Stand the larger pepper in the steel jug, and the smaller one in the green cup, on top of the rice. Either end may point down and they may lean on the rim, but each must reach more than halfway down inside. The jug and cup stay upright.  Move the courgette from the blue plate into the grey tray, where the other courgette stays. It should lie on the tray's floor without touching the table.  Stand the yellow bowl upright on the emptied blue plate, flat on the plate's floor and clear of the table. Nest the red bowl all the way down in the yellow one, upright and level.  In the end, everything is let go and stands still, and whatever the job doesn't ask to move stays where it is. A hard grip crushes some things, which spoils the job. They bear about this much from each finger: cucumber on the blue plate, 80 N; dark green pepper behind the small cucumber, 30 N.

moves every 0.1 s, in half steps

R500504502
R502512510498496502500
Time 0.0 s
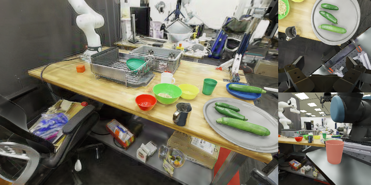C533 R598521340500600498597499476085

R504528520497494507500
R507548531496488509500
R512570545497484513500
R516590556496478519500
R522610563497474523500
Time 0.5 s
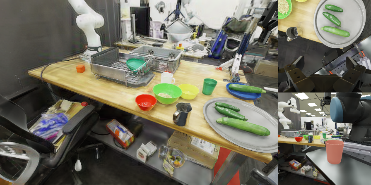C533 R599528345495600497598504482085

R529626567500470527500
R536640570500468531500
R543650568505464534500
R549658565510462535500
R554662558514460538500
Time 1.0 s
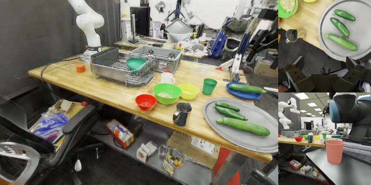C533 R605548356480598496598520500085

R556664549521460539500
R558662541525460540500
R558658530531462538500
R558648520537464537500
R554638511542466534500
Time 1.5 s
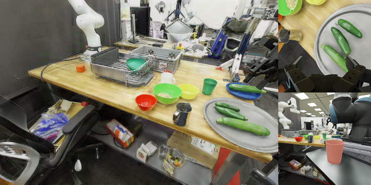C533 R613571363461592504590537523085

R549626502546468531500
R544612495549470526500
R537598490550472524500
R532584487551476520500
R525568484550478516500
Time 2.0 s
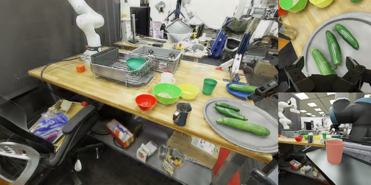C533 R620588363447583519579540547085

R521556485550482512500
R517542484545486509500
R512532487540488506500
R510524488535492503500
R506516490529494502500
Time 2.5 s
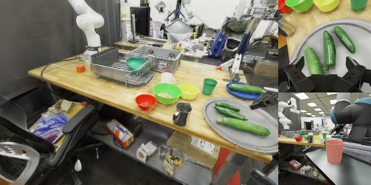C533 R623594361442575533573530561085

R502512491521496502500
R501508494513498501500
R499504494506498501500
R497502495
R497502497
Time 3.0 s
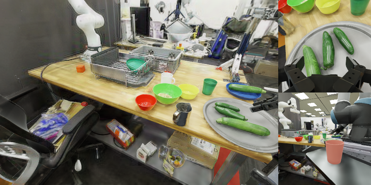C533 R624595361442572537572526564085

R497502497
hold
hold
hold
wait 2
R495506507500500500464
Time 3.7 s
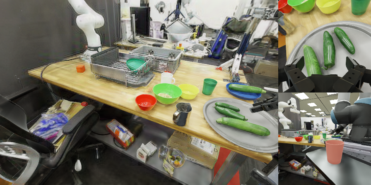C533 R623595360441572537572526564085

R491512516500500500464
R487518523500498500464
R484522528
R481524533500496500479
R481526533502496500493
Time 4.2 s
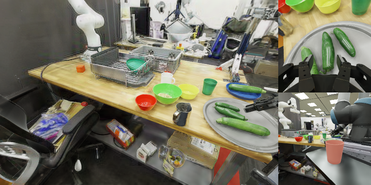C533 R622598363441572536572526565049

R480530531
R481532527
R484536520
R484540512
R487542505
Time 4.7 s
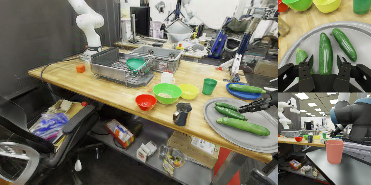C533 R619603367441572536571526565049

R488544501
R489544496
R491544496
R491534496
R493522497
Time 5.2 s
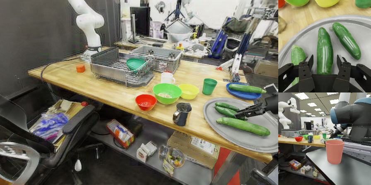C533 R618609366441572536571526565049

R496512499500498500460
R496506499500498500460
R498502498500498500460
R498502500
R498500500500498500466
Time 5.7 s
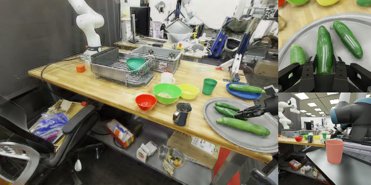C533 R617610366441572536571526566033

R498500500500498500467
R500500500500500500467
hold
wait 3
R500488500
R500478500
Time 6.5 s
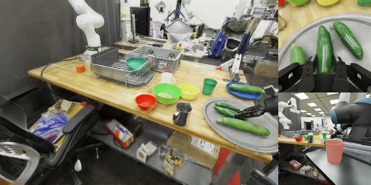C533 R617610366440572536571526566033

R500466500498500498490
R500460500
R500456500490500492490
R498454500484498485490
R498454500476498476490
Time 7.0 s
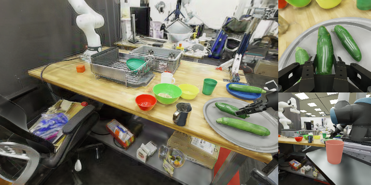C533 R617605366442575533571526565033

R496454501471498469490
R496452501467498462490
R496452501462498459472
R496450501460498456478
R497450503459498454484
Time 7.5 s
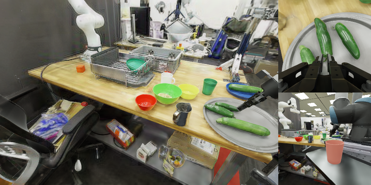C533 R617598366458589517575524561007

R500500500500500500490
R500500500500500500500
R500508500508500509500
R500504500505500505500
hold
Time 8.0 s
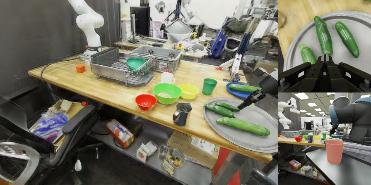C533 R616598366460590515576523561001

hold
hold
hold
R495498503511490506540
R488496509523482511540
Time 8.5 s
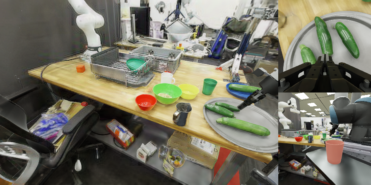C533 R616598366459590516575523562001

R479496517534472517540
R474498522541466520540
R471502525539470518533
R469508527534474515519
R469514529523482509508
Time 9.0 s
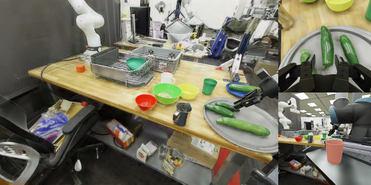C533 R613598369448582525563517576045

R471520529515490505507
R473526528509494502500
R475530526
R478536521
R483540514
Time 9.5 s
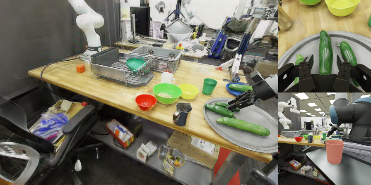C533 R609602373446580527560514579049

R487544507
R490546502
R492548500
R492548500
R494536499
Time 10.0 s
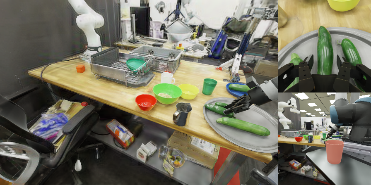C533 R608609373446580527560514579049

R496524501
R496514501500500500460
R498506502500500500460
R498502502500500500460
hold
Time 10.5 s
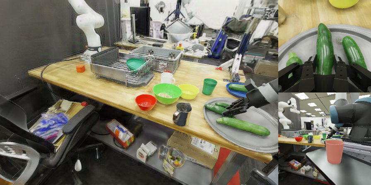C533 R607611373446580527560514579034

R498500502500500500466
R498500502500500500467
R498500500500500500467
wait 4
R500488500
R500478500
R500466498498500498490
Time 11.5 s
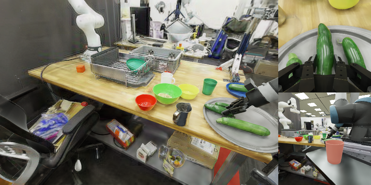C533 R607610373446580527560514579033

R500458498497500497490
R502456498492500490490
R502454498488500484490
R502452498480500474490
R502452498474500467490
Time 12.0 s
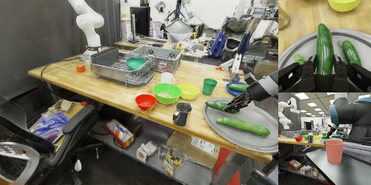C533 R607604373451584523561514578033

R502450500471502459490
R502450500467502454490
R502450500465502450490
R502448498462502449490
R502448498462502449490
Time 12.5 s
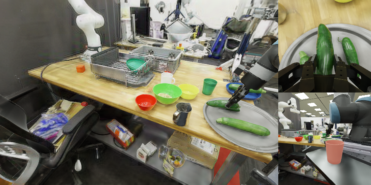C533 R607598372472596506564514575033

R502446498462502447490
R502446498462502447490
R502444500462502447490
R500444500462502447490
R500444500462500447490
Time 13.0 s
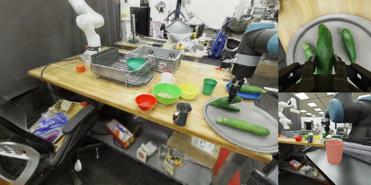C533 R607591372498599486569511572033

R500444498462500447490
R502446498460500447490
R502446498460502447490
R502446498460502447490
R502446498460502447490
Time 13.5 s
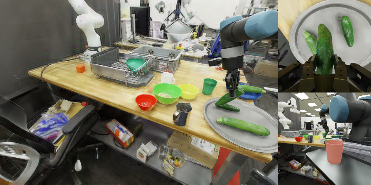C533 R607583371524591466572507569033

R500446498460502447490
R500448498460500447490
R500448498460500447490
R500460498471500459490
R500470500480500472490
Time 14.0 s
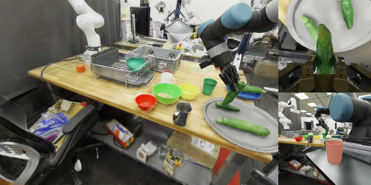C533 R607576371546573449573502568033

R500482500488500484490
R502490500494500493490
R502496500
hold
hold
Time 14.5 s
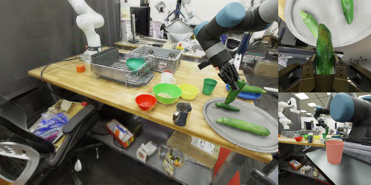C533 R607574371549569447573501568033

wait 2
R470494502
R391482499
R290466486
R202448458
R241454458
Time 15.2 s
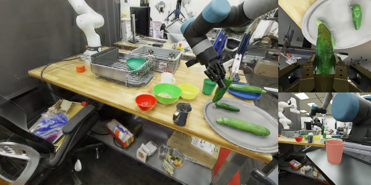C533 R587571370549569447573501568033

R231450431500500498490
R310462443
R340468443
R395478457
R434486471
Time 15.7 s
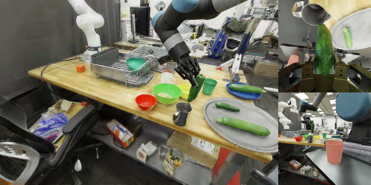C533 R558565362550568447573500568033

R464492483
R482498492
R493500495
hold
R505502503
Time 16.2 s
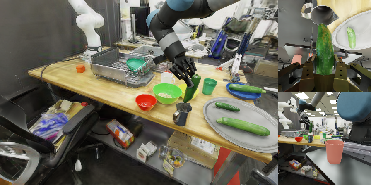C533 R554564360550568447573500568033

R507502503
R507502505
R507502503
R507500503
R504500501
hold
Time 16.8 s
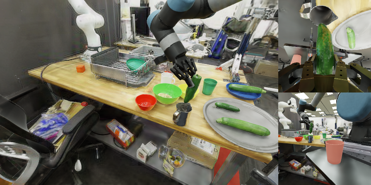C533 R555565361550568447573500568033

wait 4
R494508499
R489518498
R487530499
R485538497
R487546497
R489550496
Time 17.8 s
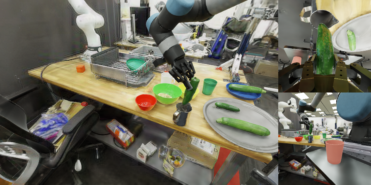C533 R554568361549569447573500568033

R493552495
R495552497
R495552497
R497554497
R497554497
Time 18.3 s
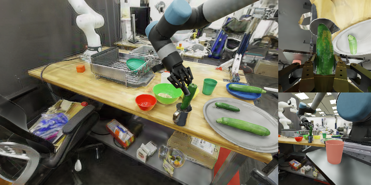C533 R553575361549569447573500568033

R497554497
R497554497
R497554497
R497554495
R497554495
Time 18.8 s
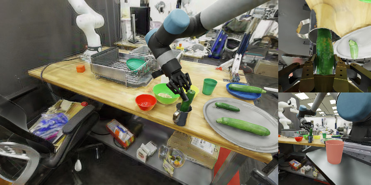C533 R553582361549569447573500568033

R497554495
R499554494
R499542496
R499532496
R497520497498500498524
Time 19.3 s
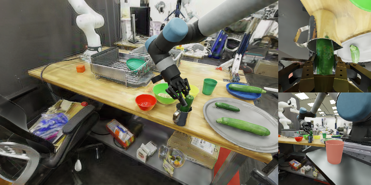C533 R553588361549569447573500568033

R497514497498500498524
R497510497498500498524
R497508497498498498524
R497506497498498498517
R498504498
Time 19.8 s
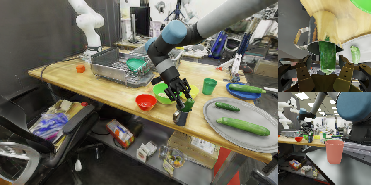C533 R553590360550568446573500568057

hold
hold
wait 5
R495490507
R488484513
R484476520
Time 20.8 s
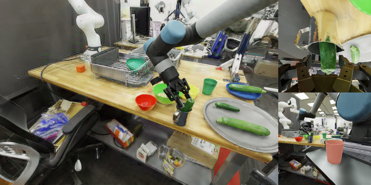C533 R552589361551568446573500569057

R478472523
R476470524
R476468522
R480464519
R481462518
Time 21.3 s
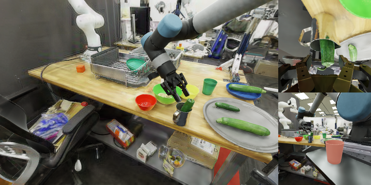C533 R549584365551568446573500569057

R485460516
R486458513
R488458511502502502500
R490456510
R492454510506500509490
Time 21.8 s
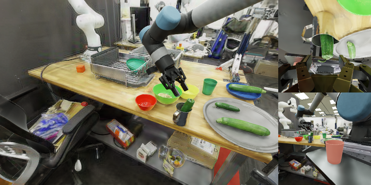C533 R547578367550568446573500569057

R496452511509498512490
R503452514517496521490
R508452517523494530490
R516456517528492537500
R520458518532490544500
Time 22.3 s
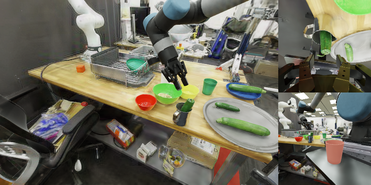C533 R547572369543578454571503571047

R525460519535490550500
R527462519538488551500
R527464519540488553500
R529464518541488555500
R521472514532492542500
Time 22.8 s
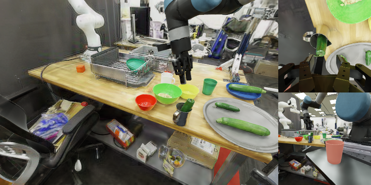C533 R551567371523593472565507576047

R517478511522494528500
R511486506512496516500
R507490503506498509500
R504494501
R502496502
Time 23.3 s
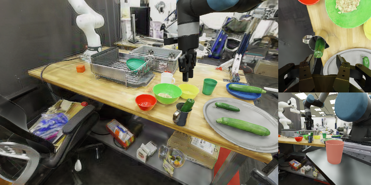C533 R552565372514597479562507578047

R502496502
hold
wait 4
R504506501
R514516507499500504500
R532532518496500511500
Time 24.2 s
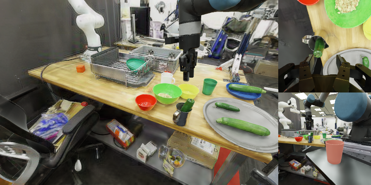C533 R553565373513597480563508578047

R555552529494498520500
R580570540492498530500
R604588547492496541500
R625600549496496548500
R644608549500496555500
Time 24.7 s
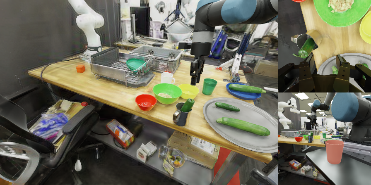C533 R566575379497597477559521578047

R657610544507494560500
R666606538516494564500
R670600529526494564500
R670590520536496564500
R668578511544496560500
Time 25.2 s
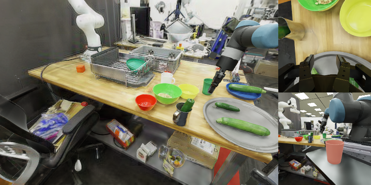C533 R590590385466593485548531582047

R662564502551498554500
R652550494557500547500
R639536488559502538500
R625524483560502532500
R608514481556504525500
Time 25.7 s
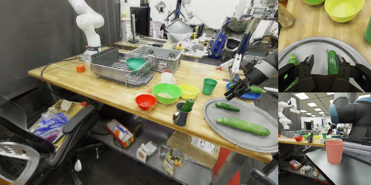C533 R613597384445583510542517589047

R590506481551504518500
R570502483541504511500
R550500487530502508500
R531502491519502504500
R517502494511500502500
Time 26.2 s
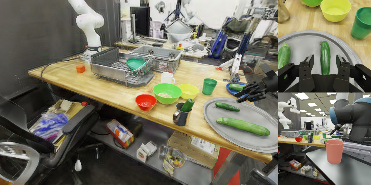C533 R623597382440575527543502590047

R507504496506500501500
R503504497
R500504498
R500504498
R500504498
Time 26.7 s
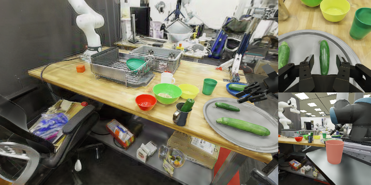C533 R624597382440575529543500590047

hold
hold
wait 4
R493504504
R483510508
R476516511
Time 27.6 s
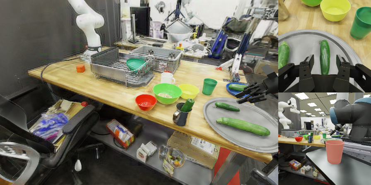C533 R623598382440575529543500590047

R470520513500498500500
R468522515
R468524515
R472528514500496500500
R474530514
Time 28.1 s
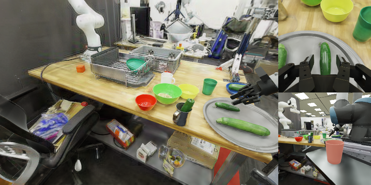C533 R619601384440575528542500591047

R482534510
R488538509
R491540506
R495540505
R497542503
